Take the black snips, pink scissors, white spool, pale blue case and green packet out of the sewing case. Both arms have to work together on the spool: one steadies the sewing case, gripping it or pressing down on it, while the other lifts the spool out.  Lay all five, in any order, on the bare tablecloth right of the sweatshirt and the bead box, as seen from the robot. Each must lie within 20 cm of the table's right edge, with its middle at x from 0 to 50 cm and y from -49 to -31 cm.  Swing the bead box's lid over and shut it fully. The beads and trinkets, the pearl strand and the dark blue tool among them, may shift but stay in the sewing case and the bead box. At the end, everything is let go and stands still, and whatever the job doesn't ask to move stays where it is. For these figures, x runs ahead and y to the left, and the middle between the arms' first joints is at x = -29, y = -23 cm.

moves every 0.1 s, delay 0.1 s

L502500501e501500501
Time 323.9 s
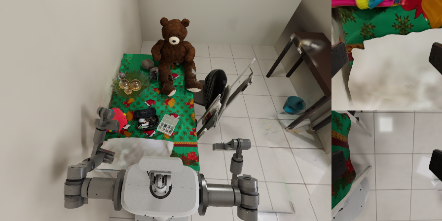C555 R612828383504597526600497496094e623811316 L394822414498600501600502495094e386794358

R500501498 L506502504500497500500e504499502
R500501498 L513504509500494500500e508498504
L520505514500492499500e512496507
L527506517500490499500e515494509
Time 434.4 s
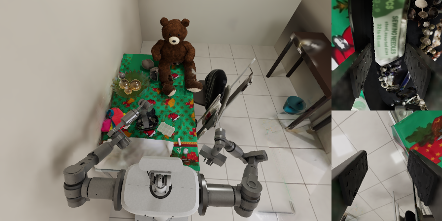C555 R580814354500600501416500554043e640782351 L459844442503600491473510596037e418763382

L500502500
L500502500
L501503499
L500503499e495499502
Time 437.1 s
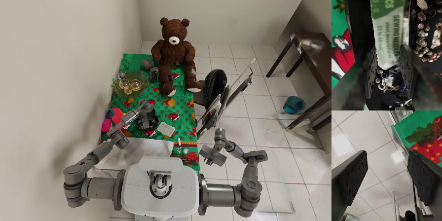C555 R580814354500600501416500554043e640782351 L460844441503600491473510596022e416762383

L500485501
L500489501
L500489501500507499500
L499487500500514499500
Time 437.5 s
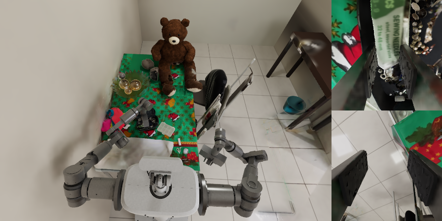C555 R580814354500600501416500554043e640782351 L460839441503600491475510596022e415761383

L499489501501511499500
L500489501501512499500
L499487500500515499500e493489506
L500489501500511499500e493489506
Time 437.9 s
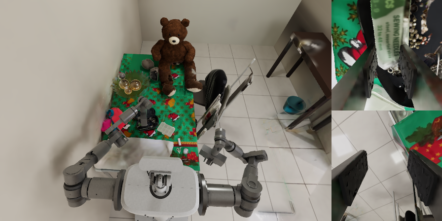C555 R580814354500600501416500554043e640782351 L460834441503599490495510599022e414759384

L499489501501511499500
L500486500501515499500
L499489500500512499500
L500489501501511499500
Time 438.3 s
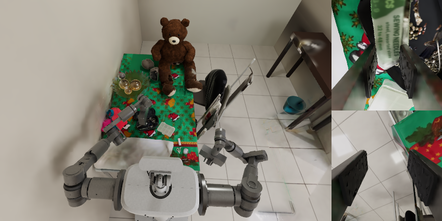C555 R580814354500600501416500554043e640782351 L460829441503599490514509599022e412755386

L500487501501515499500
L500489501500512499500
L500495501500504500500
hold
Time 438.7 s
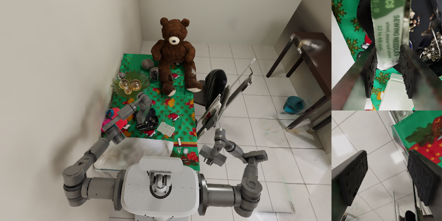C555 R580814354500600501416500554043e640782351 L460824442503600490530508595022e411753387

hold
hold
L508502500502504499500e502503499
L532509498506514497500e512509496
L564515493510527495500e525516491
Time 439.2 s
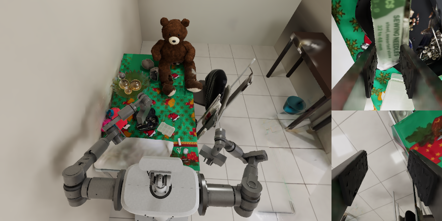C555 R580814354500600501416500554044e640782351 L465826442504600494539504592022e414755386

L594517485514537492500e536521486
L616512474516544489500e541523482
L627504460518547487500e542523479
L626493450519545486500e540522477
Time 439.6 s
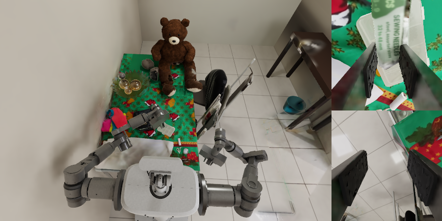C555 R580814354500600501416500554044e640782351 L503831432517598508580481557022e426762380

L612485446517539486500e536518478
L588481452514530488500e528512482
L553486469509518492500e517507489
L520494487503507497500e507503495
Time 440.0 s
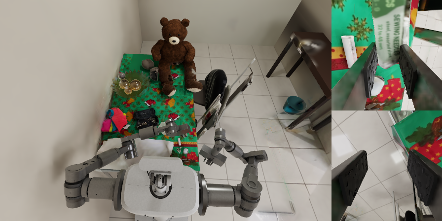C555 R580814354500600501416500554044e640782351 L545825411542590514590457504022e439769372

L503499498
L500499500
hold
hold
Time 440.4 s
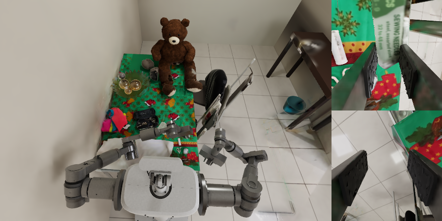C555 R580814354500600501416500554044e640782351 L548824409544589514590456501022e440770371

L501505500
L500511500
L500513500e505514488
L500512500e506514487
L501512498
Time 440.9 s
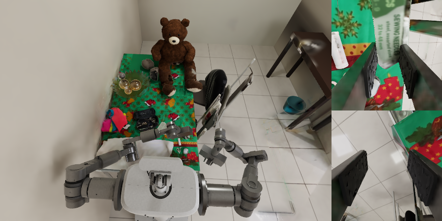C555 R580814354500600501416500554044e640782351 L548828409544589514590456500022e441772368

L500512499
L500512500
L500512500
L500512500
